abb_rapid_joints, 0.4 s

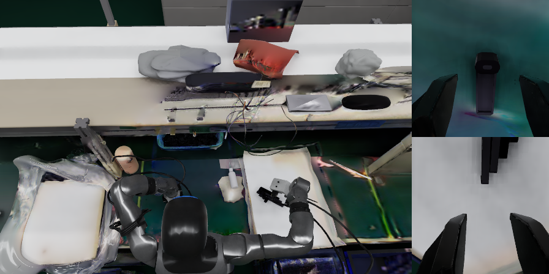R joints -4 -96 5 7 16 23 75, 185 -384 108, -2 -4 -100, 85 -53 0, 33. L joints -119 47 -130 -18 -9 -2 -42, 226 80 41, -1 1 -100, -28 96 1, 49. Camera -96 -29 1101, 51 -3 -86, -4 -100 1
T_ROB_R: MoveAbsJ [-3.7,-96.3,5.4,7.5,16.0,23.1,74.7], vmax, fine, tool0;
T_ROB_R: g_MoveTo 32.6;
T_ROB_L: MoveAbsJ [-118.6,47.1,-130.2,-18.0,-9.1,-1.8,-41.6], vmax, fine, tool0;
T_ROB_L: g_MoveTo 49.1;

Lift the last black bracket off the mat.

T_ROB_R: g_MoveTo 32.8;
T_ROB_L: MoveAbsJ [-116.3,46.1,-130.0,-17.8,-7.7,-0.3,-40.3], vmax, fine, tool0;
T_ROB_L: g_MoveTo 50.1;
